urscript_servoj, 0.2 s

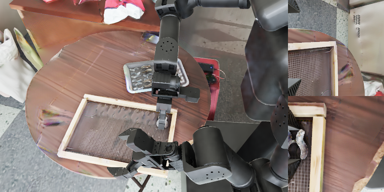R joints -74 -27 102 -108 21 1 79, 313 10 12, 0 0 -100, 6 100 0, 55. L joints 3 8 5 -146 -1 82 -17, 480 222 133, 80 -14 -59, -17 -99 2, 108. Camera 347 520 846, 5 -61 -79, -100 -8 0
servoj([-1.2894, -0.4795, 1.7810, -1.8930, 0.3627, 0.0165, 1.3732]) # right
rq_move(125) # right
servoj([0.0526, 0.1374, 0.0896, -2.5396, -0.0101, 1.4314, -0.2906]) # left
rq_move(0) # left

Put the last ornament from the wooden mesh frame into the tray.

servoj([-1.3267, -0.5034, 1.7436, -1.9564, 0.3160, 0.0364, 1.4260]) # right
rq_move(150) # right
